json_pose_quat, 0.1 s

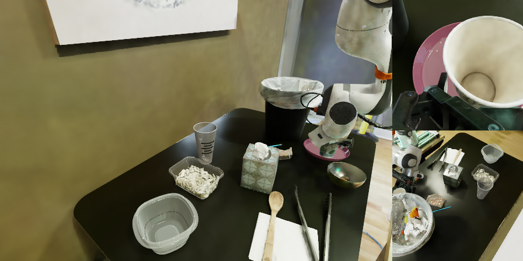R 349 -349 66, 12 -71 -69, -98 -18 0, 88. Camera 213 624 562, 62 -63 -46, -72 -69 -3
{"arm": {"position": [0.349, -0.349, 0.066], "rotation": [0.253, 0.706, -0.590, 0.299], "gripper": 0.088}}

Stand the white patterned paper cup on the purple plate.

{"arm": {"position": [0.348, -0.342, 0.073], "rotation": [0.252, 0.705, -0.591, 0.300]}}
